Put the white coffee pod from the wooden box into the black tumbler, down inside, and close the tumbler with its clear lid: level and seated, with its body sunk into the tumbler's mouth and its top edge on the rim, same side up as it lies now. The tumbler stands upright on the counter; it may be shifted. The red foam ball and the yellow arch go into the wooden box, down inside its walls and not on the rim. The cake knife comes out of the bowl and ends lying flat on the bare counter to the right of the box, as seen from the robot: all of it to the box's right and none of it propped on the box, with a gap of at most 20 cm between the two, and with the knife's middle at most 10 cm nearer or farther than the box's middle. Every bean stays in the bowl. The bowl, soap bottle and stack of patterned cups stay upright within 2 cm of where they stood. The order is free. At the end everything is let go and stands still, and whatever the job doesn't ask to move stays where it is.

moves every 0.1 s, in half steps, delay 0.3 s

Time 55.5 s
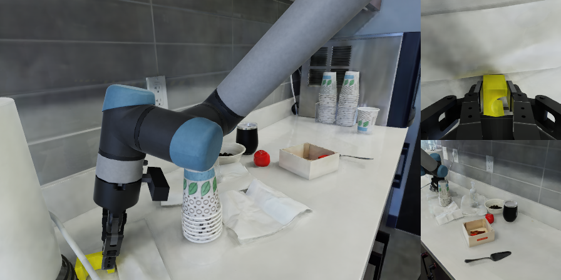C518 R450583343476597491535500406028

R509472505
R511464505
R513464508
R511468505
R511468507
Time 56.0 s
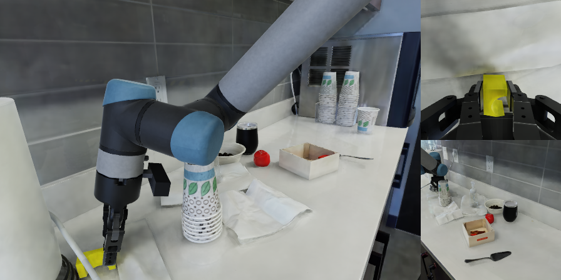C518 R451579343476597491535500407028

R511468505
R513464508
R515464506
R513468506
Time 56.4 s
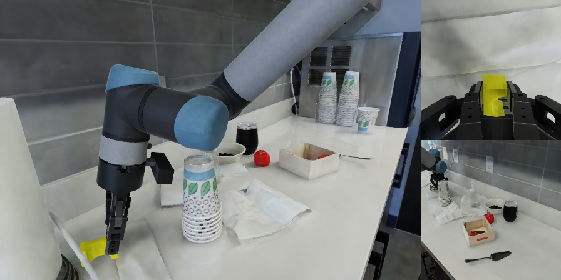C518 R453574344476597491535500407028

R508480503
R504490502
R502496502
R502496502
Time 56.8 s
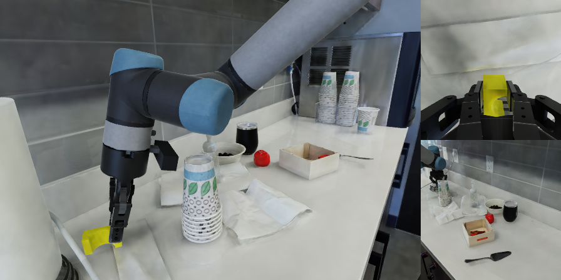C518 R455569344476597491535500407028

R502496502
R502496502
hold
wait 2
R509484507
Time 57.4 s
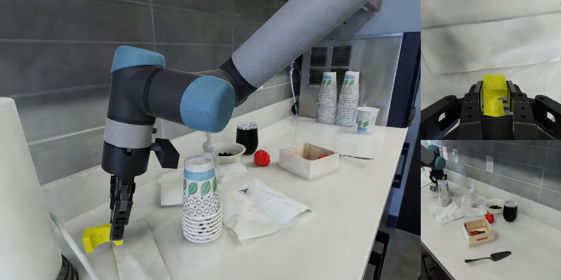C518 R455569345476597491535500406028

R534448520500502500490
R570398538500506500490
R605362547500510500490
R630348543500512500490
R641354531500510500490
R639372516500510500490
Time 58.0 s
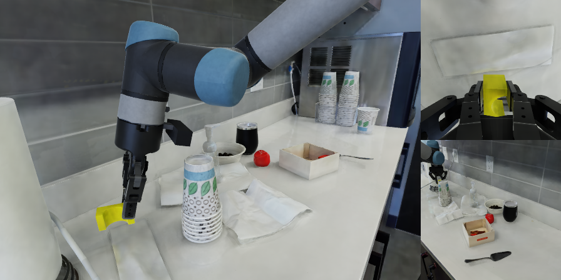C518 R465554350476597492532500405028

R616404506500508500490
R577442499500506500490
R534476498
R508496499
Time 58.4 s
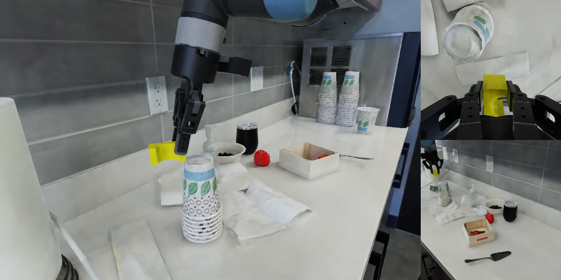C518 R490530354475597493526500403028

hold
hold
hold
R505506513500502498490
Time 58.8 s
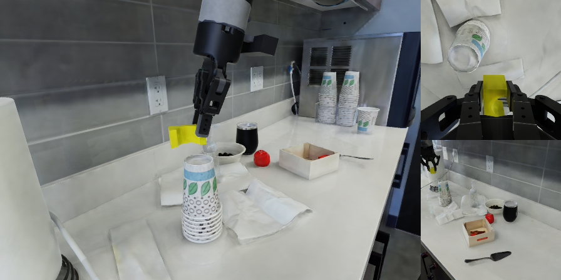C518 R494526354475597494525500403028

R515514546500508500490
R531526596500518500490
R554540643500528500490
R580550679500536498490
R610560698498542498490
R639564706498548500490
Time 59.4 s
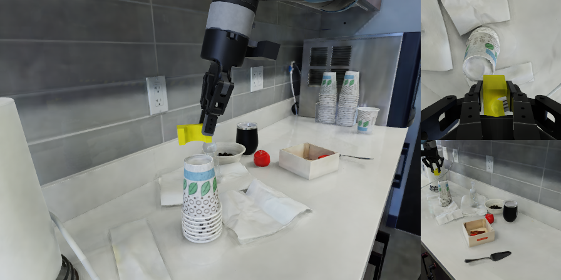C518 R499530369474597496516501401028

R666568703498550500490
R687568687500550500490
R700566664500548500490
R702562634500546500490
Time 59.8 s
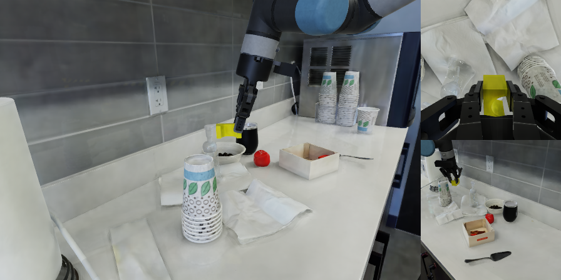C518 R523540406474597503487500401028

R689556605500540500490
R665548574498534500490
R629538549498526500490
R581524528498516500490
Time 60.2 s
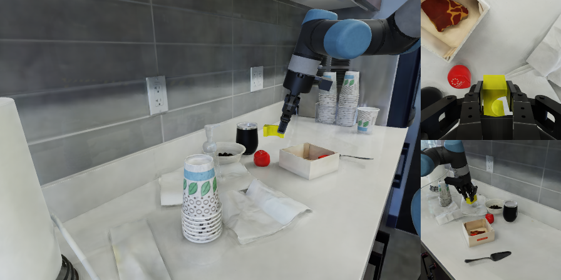C518 R559551432476597511459500409028

R535512510500506500490
R508506501
R500504500
hold
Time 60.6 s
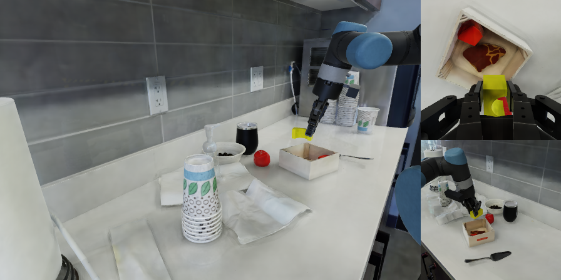C518 R577556439478597514448500415028

hold
R500514500
R500526500
R500536500
R500526500
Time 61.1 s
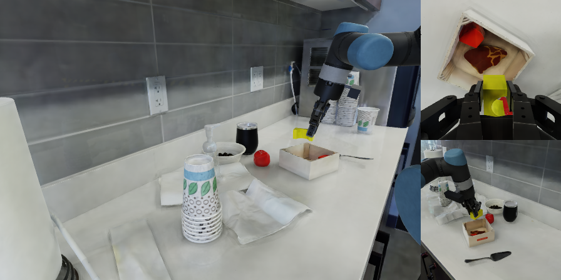C518 R577556439478597514448500415027

R500524498
R500526498
R500536498
R500526500
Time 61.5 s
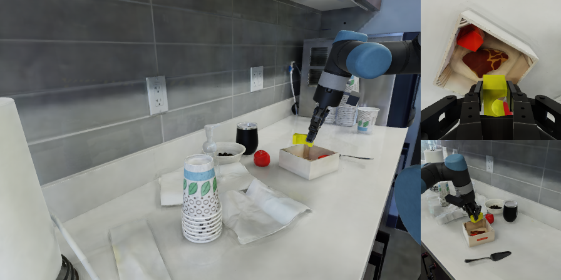C518 R577561439478597514448500415027

R500526498
R500528500
R500536498
R500536500
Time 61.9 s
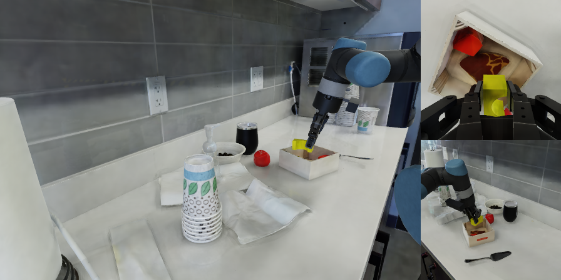C518 R577566439478597514448500415027

R500528498
R500528500
R500528498
R500532498
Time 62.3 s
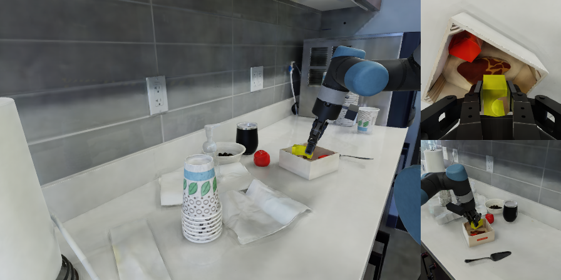C518 R577572439478597514448500415027

R500530498
R500528500
R500518500
R500508500
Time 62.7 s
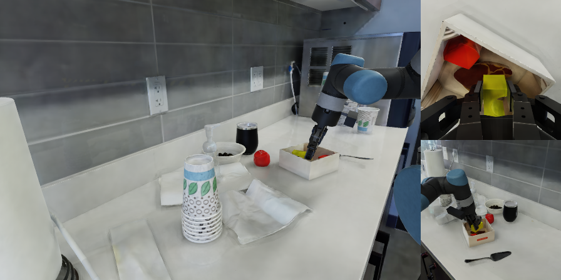C518 R577576439478597514448500415027

hold
hold
hold
R500502498500500500514
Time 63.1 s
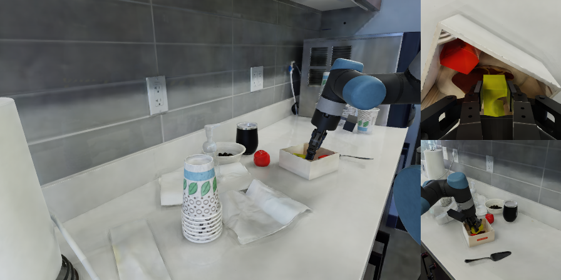C518 R577578439478597514448500415027

R500502498500500500509
R500502500500500500509
hold
R500498500
R500492500
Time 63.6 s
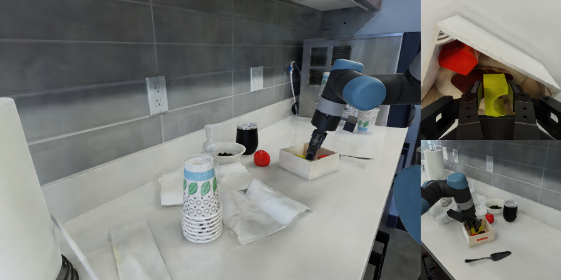C518 R577579438478597513448500415038

R500482500
R500470502
R500464504
R502462504
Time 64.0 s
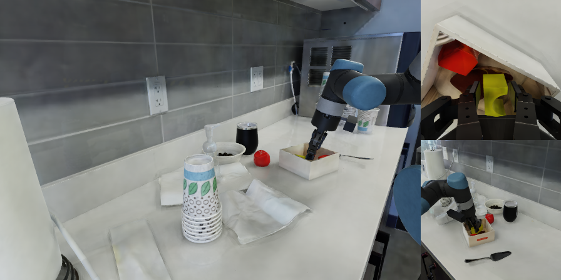C518 R577578438478597513448500415036

R500472502
R500474504502500500535
R500476504502500500535
R500478504502500500534
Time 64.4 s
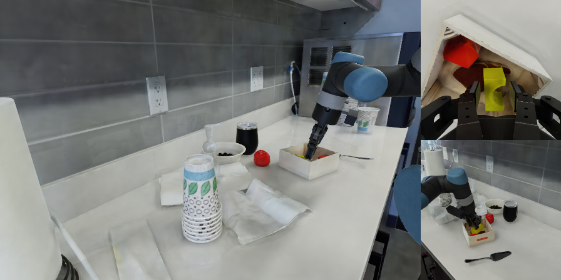C518 R577573438478597513448499415036

R500486502502500500522
R500492504500500500511
R500494504
R500494504
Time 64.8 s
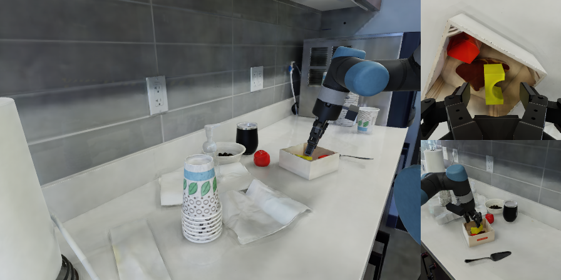C518 R577571438478597513448500415071

R500496502
hold
hold
hold
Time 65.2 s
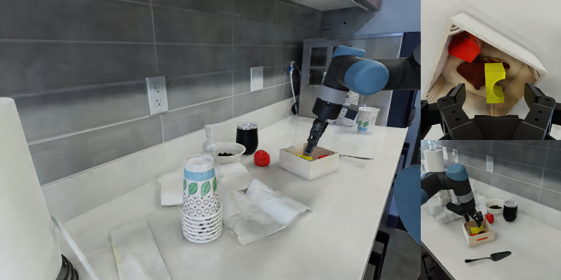C518 R577570439478597513448499415071

R489500511500496496500
R456500533495486489500
R410504560490470479500
R367508573485460472500
R343514568488456468500
R349516549489460473500
R390514527494472479500
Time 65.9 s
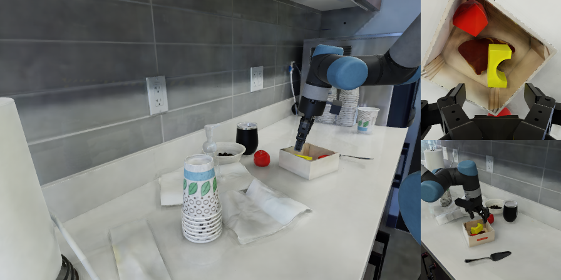C518 R563570448487599506462500408071

R448510510497486490500
R486508500
R500506498
R500506498
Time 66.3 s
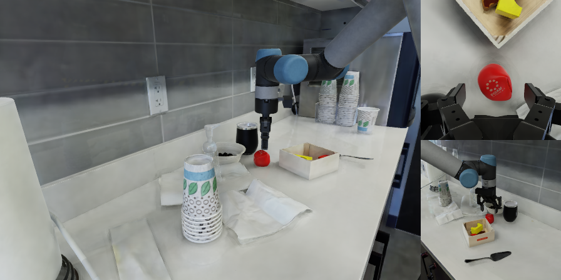C518 R542571454500600501480501402071

R500506498
R500506498
R500504498
hold
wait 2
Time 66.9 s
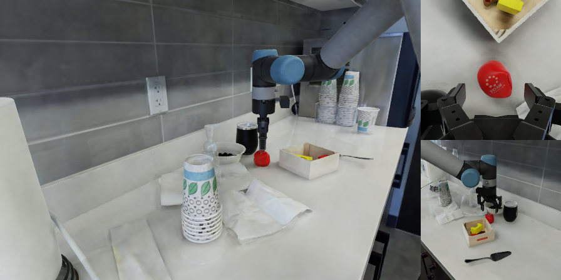C518 R542572454500600500480500402071

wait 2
R500510500
R502518500
R502528500
R500530500
R500534500
R500534500
R502534500
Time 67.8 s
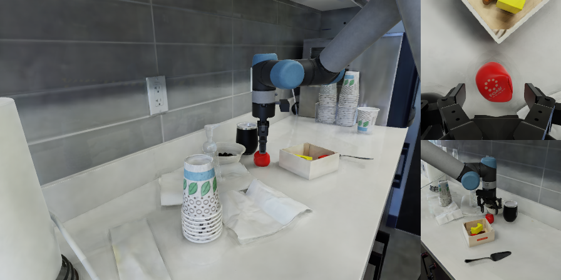C518 R542576454500600500480500402071

R502532500
R502520500
R502508500
hold
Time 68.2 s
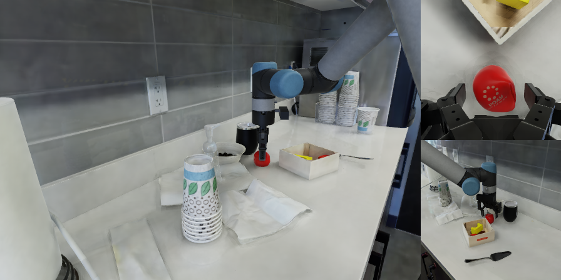C518 R542582454500600500481500402071

hold
R500500502500500500460
R500500502500500500460
R500500500500500500460
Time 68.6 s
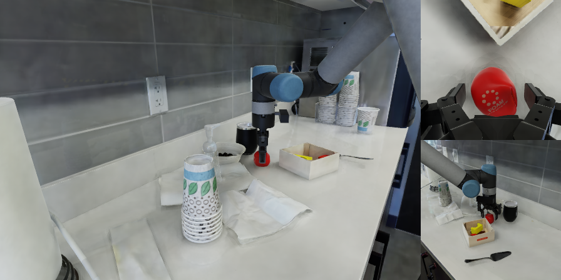C518 R542583454500600500481500402071

R500500500500500500460
R500500500500500500460
R500498502500500500460
R500494502500500500460
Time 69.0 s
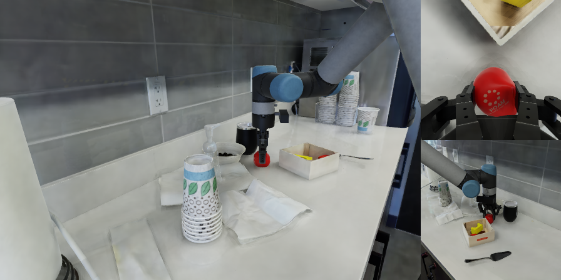C518 R542583454500600500481500402041

R500490502
R500480500
R500470502
R500462504
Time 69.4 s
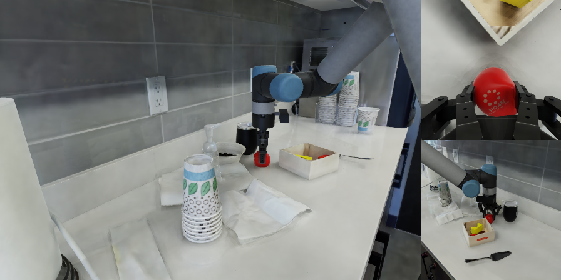C518 R542583454501600500481500402041

R500460504
R500458504
R500468504
R500468504
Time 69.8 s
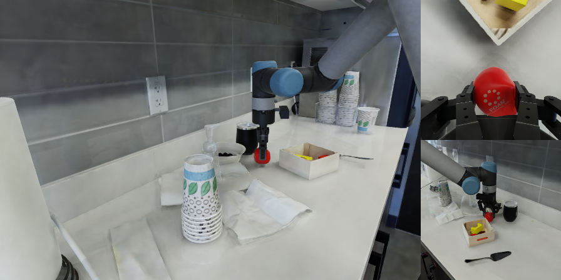C518 R542578454501600499481499402041

R500466504
R500458504
R500458504
R500458504
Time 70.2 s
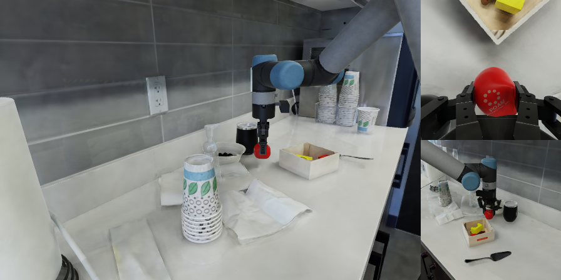C518 R542574454501600499481499402041

R500470504
R500482504
R500490502
R500490502
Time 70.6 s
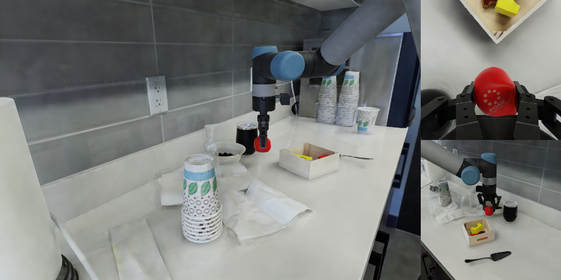C518 R542568454501600499481499402041

R500494502
hold
hold
R502498500500504500490
